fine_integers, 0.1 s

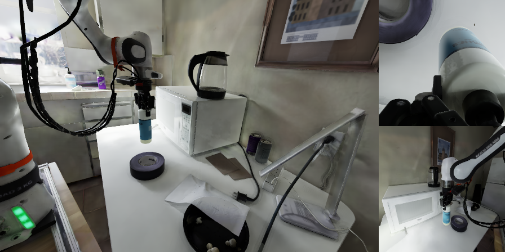R 462 120 229, -2 -3 -100, 1 100 -3, 59. Camera 72 -521 460, 70 61 -37, 67 -74 6
46239,11960,22867,-128,-31217,418,5910

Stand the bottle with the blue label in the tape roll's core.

41705,5058,23493,-924,-31351,51,1908
